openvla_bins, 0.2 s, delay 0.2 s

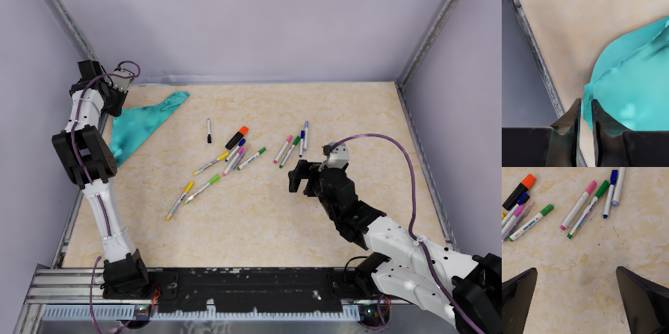R 157 18 833, -21 -59 78, 96 2 28, 87. L -484 -204 1058, -5 -11 99, 90 43 9, 9. Camera 856, -3 -49 -87

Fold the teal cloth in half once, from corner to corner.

128 128 128 128 128 128 255 128 128 128 127 129 128 1
